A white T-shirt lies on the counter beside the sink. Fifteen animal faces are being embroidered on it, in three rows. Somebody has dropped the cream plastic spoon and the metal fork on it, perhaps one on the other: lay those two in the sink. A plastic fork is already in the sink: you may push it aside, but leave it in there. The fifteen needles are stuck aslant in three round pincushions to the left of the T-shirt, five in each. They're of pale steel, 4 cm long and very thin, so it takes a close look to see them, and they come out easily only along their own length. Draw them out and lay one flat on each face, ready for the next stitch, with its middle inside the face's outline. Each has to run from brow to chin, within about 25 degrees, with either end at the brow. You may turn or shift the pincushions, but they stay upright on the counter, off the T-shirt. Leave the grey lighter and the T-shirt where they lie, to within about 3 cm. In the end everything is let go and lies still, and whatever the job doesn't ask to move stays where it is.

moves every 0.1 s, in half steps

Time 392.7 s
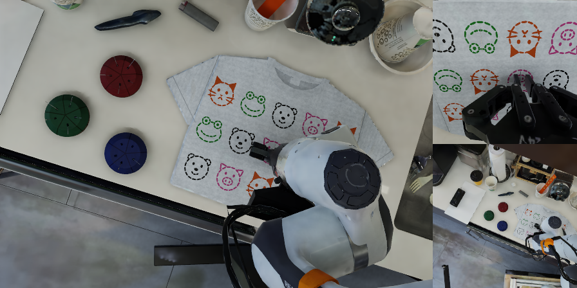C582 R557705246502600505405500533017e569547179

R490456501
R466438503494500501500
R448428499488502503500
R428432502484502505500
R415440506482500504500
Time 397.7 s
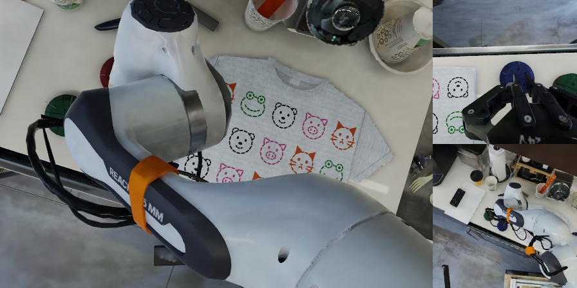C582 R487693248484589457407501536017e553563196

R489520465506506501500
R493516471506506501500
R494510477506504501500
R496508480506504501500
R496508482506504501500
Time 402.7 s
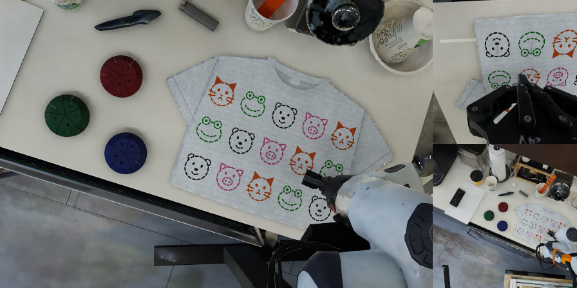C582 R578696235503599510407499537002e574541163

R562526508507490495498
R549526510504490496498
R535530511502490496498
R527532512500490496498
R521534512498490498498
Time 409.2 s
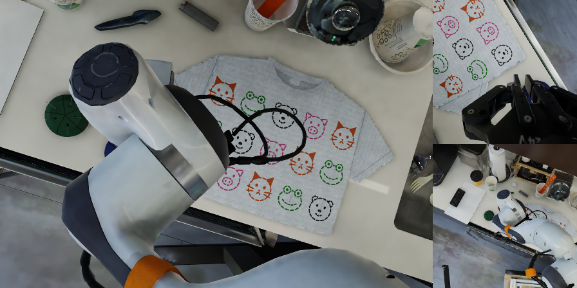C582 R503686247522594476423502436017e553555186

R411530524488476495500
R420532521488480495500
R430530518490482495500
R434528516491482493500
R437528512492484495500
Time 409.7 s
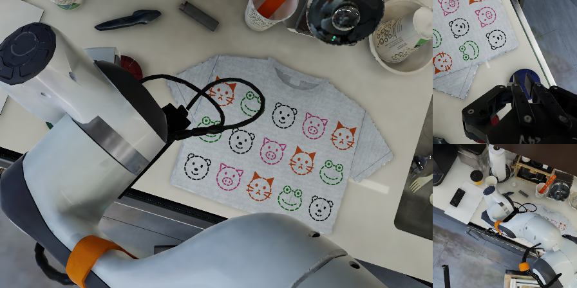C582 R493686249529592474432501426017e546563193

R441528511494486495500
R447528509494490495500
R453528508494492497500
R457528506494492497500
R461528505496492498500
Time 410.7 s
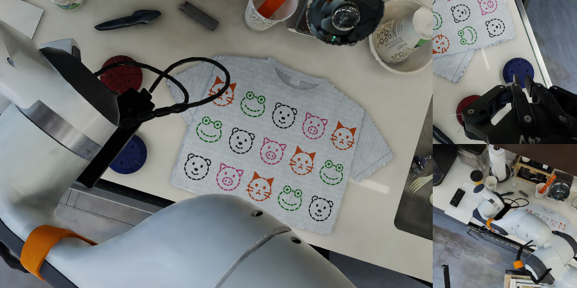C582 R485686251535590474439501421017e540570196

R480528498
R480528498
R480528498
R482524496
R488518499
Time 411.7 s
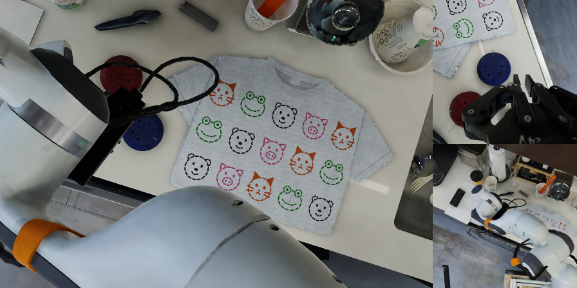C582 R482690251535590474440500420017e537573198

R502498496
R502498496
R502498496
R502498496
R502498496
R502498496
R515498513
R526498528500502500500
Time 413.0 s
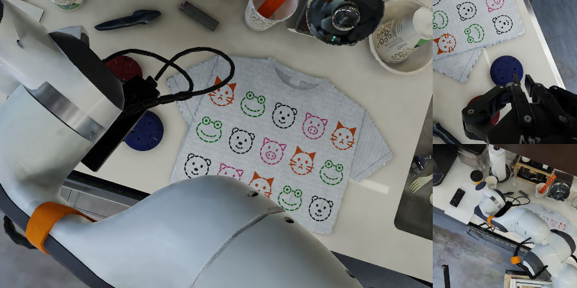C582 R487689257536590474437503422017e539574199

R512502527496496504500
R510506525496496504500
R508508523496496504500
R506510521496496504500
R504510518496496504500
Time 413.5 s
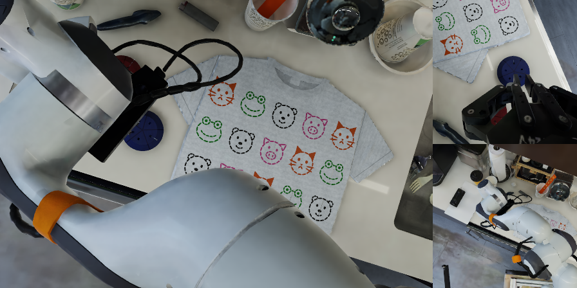C582 R490689260536590474437503423017e539574199

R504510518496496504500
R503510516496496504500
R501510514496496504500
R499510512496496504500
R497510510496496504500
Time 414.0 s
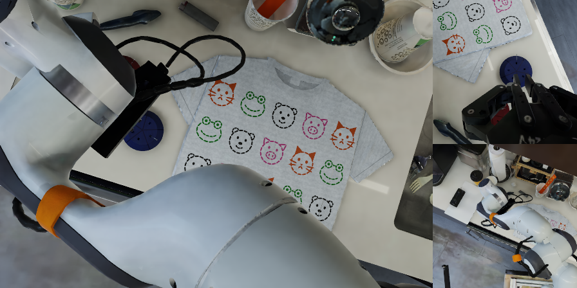C582 R491689261535590474437502423017e540574200

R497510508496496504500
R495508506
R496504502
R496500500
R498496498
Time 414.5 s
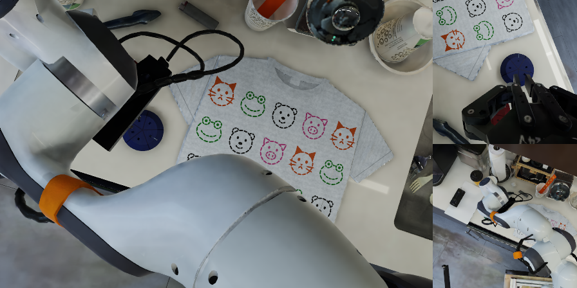C582 R490690262534590472438500422017e540576201

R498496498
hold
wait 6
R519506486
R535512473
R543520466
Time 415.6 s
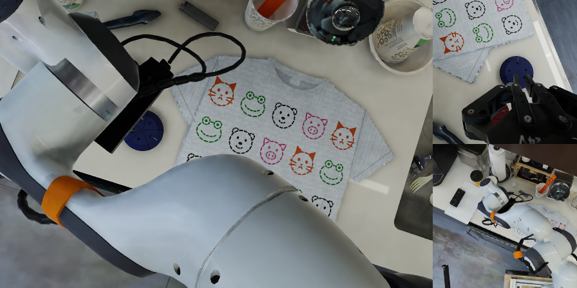C582 R492691260535589471438499422017e540576201

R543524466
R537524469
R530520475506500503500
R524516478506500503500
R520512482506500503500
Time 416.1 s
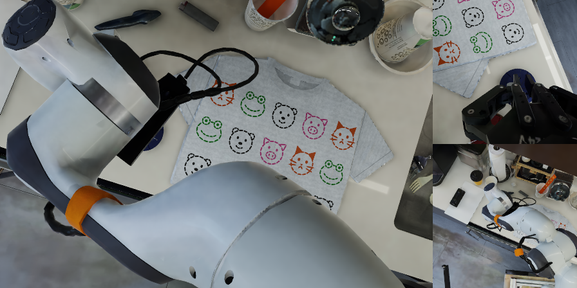C582 R498696256536589471438499421017e543573200

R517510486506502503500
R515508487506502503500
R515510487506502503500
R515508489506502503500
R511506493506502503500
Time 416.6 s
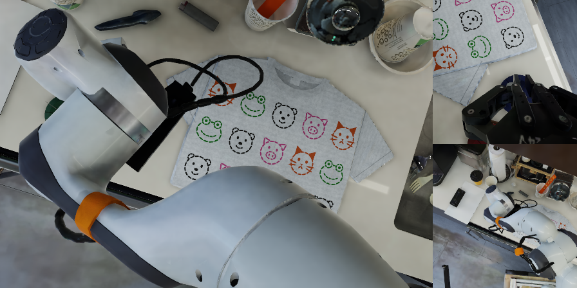C582 R500698254536589470438498421017e544572200

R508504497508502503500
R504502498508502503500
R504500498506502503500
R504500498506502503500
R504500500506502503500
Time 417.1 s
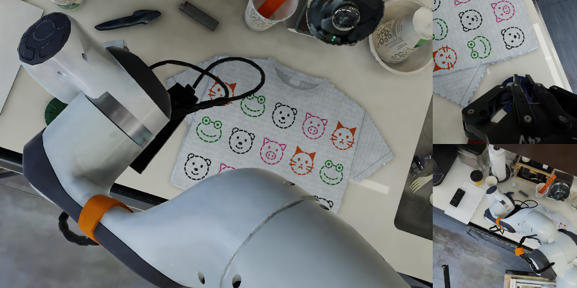C582 R500698253535589471439499421017e544571199

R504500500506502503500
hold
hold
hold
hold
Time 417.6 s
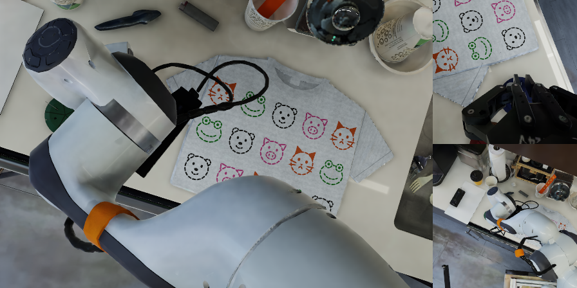C582 R501698253534590473438500422017e545569198

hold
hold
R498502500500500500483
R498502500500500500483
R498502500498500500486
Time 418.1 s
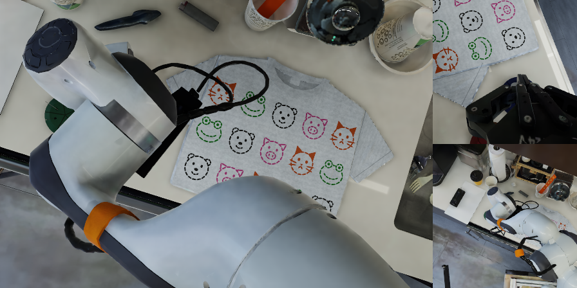C582 R501698253534590473438500422003e545569198

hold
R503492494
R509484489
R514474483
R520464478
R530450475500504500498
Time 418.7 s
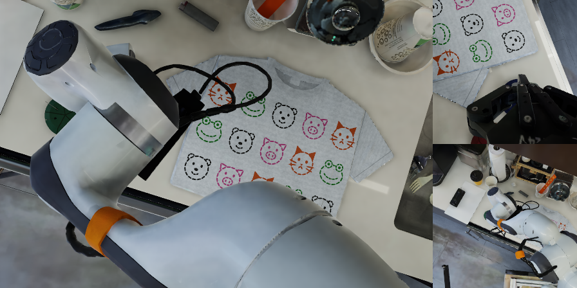C582 R502696252535590474438501422002e546567197

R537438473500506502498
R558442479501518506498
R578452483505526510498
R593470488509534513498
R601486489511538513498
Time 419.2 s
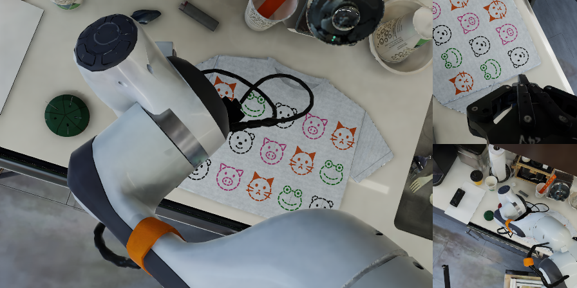C582 R514688252527592473428501430002e553558190

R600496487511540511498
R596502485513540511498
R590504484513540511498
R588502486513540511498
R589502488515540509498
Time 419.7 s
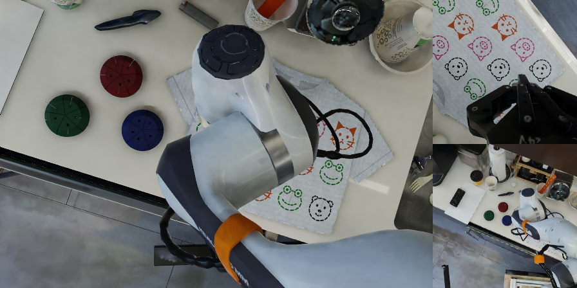C582 R533690252515596475413501451002e562551184

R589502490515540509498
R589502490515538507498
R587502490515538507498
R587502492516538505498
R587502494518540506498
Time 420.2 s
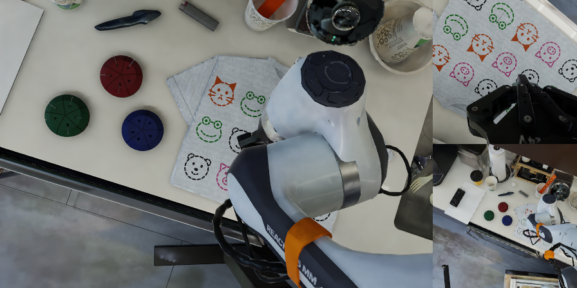C582 R552693252506598482403501474002e568548179

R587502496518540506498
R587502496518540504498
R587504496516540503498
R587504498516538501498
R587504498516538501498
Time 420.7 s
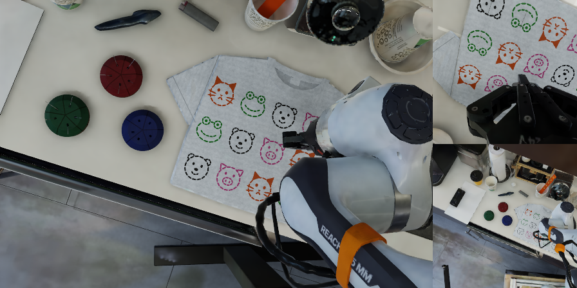C582 R570695252501600492400501500002e573546176

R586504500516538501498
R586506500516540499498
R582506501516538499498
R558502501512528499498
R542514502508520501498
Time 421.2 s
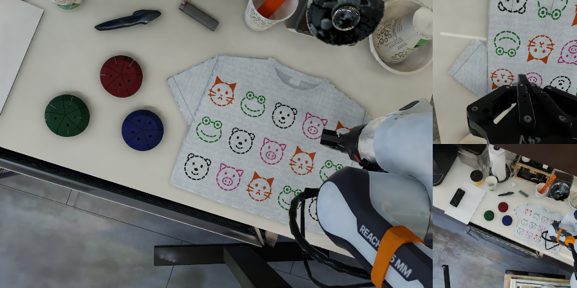C582 R586696252501600502403501523002e576546176

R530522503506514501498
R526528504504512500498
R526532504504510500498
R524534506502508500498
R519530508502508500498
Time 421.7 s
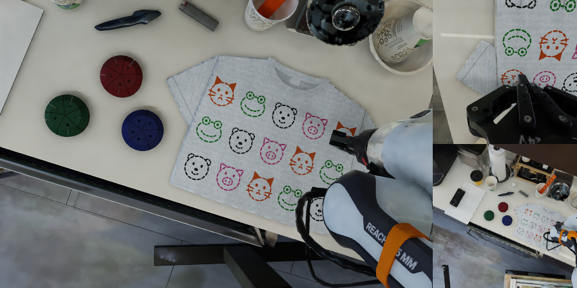C582 R591700252502600505404501529002e578547178

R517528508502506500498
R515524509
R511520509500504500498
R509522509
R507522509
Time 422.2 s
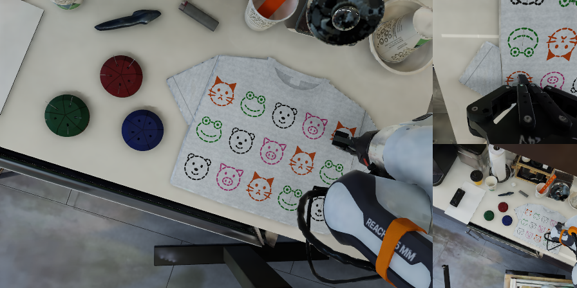C582 R594702252503600506405501532002e578548180

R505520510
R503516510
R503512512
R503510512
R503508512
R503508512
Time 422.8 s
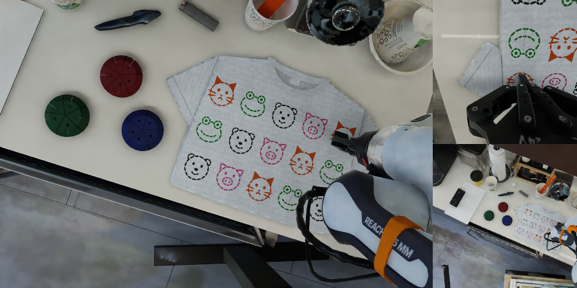C582 R594704252503600506405501532002e579549181

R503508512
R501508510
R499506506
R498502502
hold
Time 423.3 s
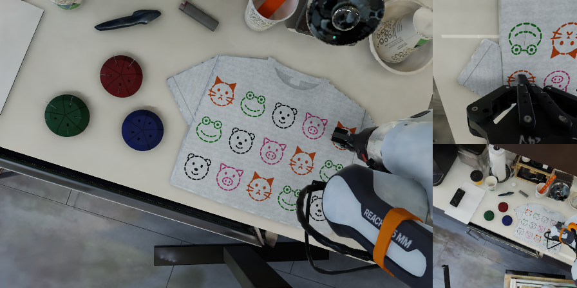C582 R595705253503600506406501533002e579550183

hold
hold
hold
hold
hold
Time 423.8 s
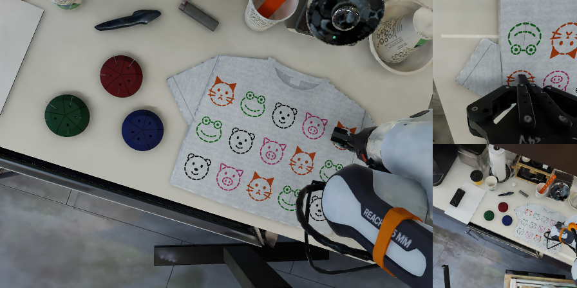C582 R594705253503600506405501533002e579550183

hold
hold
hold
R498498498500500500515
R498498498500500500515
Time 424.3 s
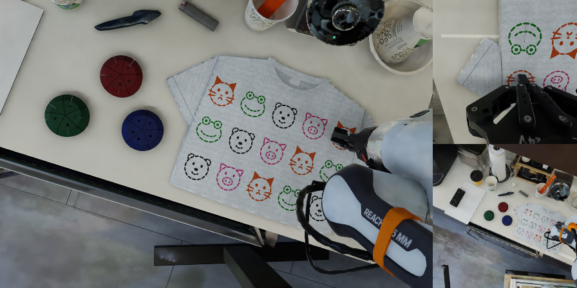C582 R594705253503600506405501532008e579550183

R498498498500500500513
hold
R494476499
R490456499
R463434507500504500500
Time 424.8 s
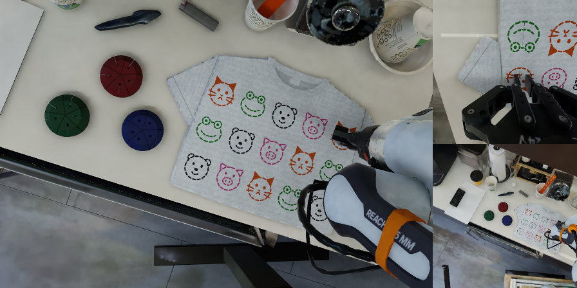C582 R594702254502600506405500532017e578549181

R437420512502506500500
R418424515502508498500
R410434514502510498500
R415448512500512496500
R419464513500514496500
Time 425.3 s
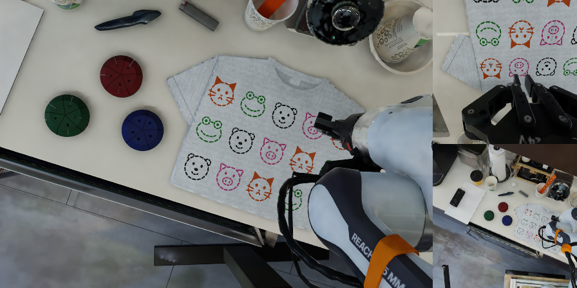C582 R579689259502600509406499535017e574544172

R418478519500514496500
R416486523500514496500
R413494528501516494500
R413498532501516494500
R413504534503516494500
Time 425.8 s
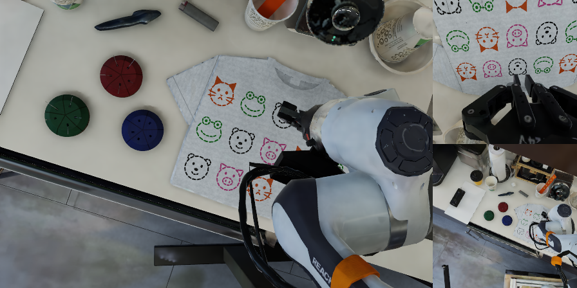C582 R562685262503599511409498542017e570543170

R412510538503516494500
R412514540501516494500
R410518540501516494500
R410518542501516494500
R410518542501516492500
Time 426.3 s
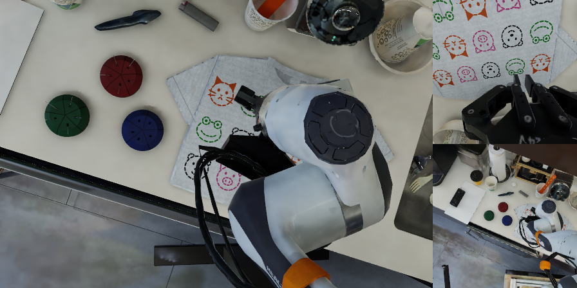C582 R545684267505599513413498549017e565545174

R410518544501516492500
R410518544503516492500
R410520544503516492500
R412520544503516492500
R412520544503516490500
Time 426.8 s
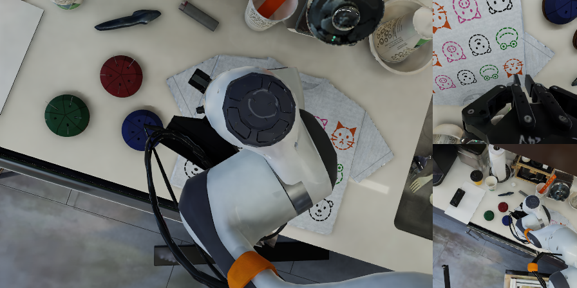C582 R527684273507599515417498555017e558548178

R410520546503518490500
R410520546503518490500
R409520548503516490500
R411522550505516490500
R413522550505516490500
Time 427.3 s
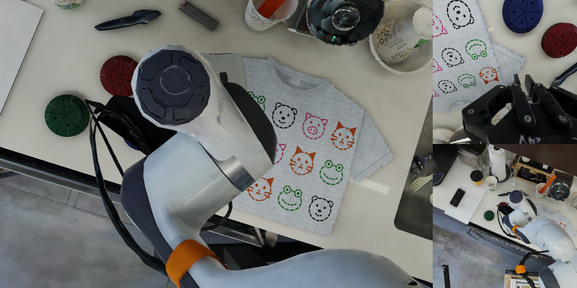C582 R509684278510598515421498562017e551553183

R415524549505516490500
R426524546505514488500
R436522542505514488500
R448522540505512488500
R459520536505510490500
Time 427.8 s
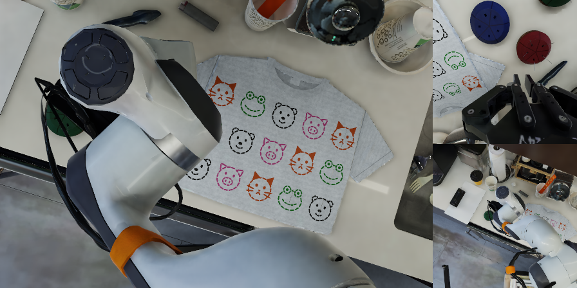C582 R495684283512598515425499566017e544559187

R473520530505508490500
R480520526505508490500
R484520523505508490500
R482518520505508490500
R482518520503506492500
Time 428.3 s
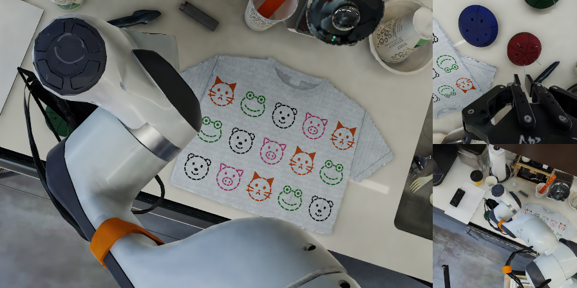C582 R491685285513598516427499568017e541562189

R482518520503506492500
R482518520503506492500
R486520517503506492500
R491520513503506492500
R495520510503506492500
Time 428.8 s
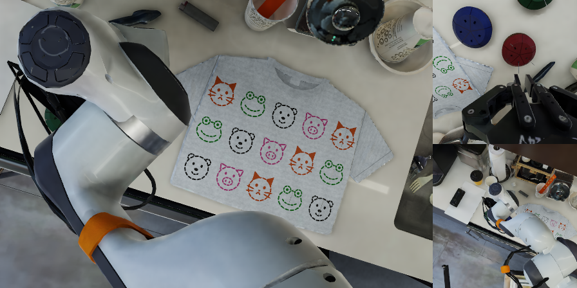C582 R489685286514598516427499569017e539564190

R497520510503506492500
R499518510503506492500
R499518510503504492500
R499516508505502494500
R499512506
